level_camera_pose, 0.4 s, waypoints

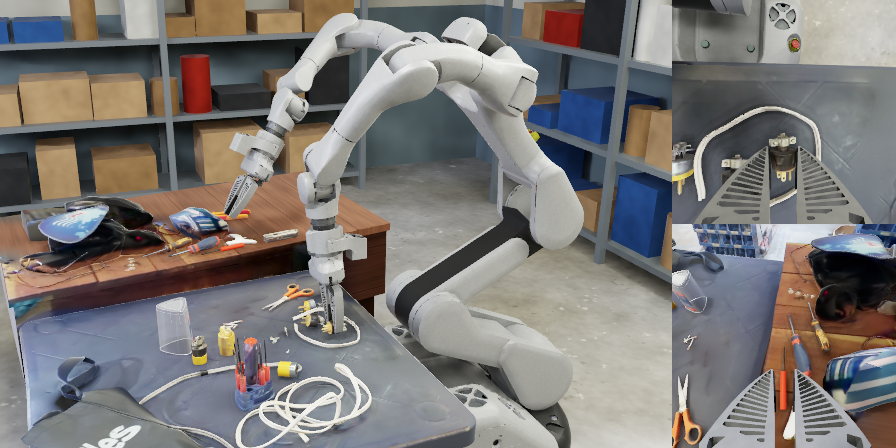R -286 681 1967, -47 82 -32, -55 1 83, 24. L -3 830 1593, 10 99 -5, 39 -9 -92, 33. Camera 864, 0 34 94, 100 0 0
R428670742453582468445501583024 L499707648510599495539491408033

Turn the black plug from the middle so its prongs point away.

R428670742453582468444501583025 L499710648509599494539491408032
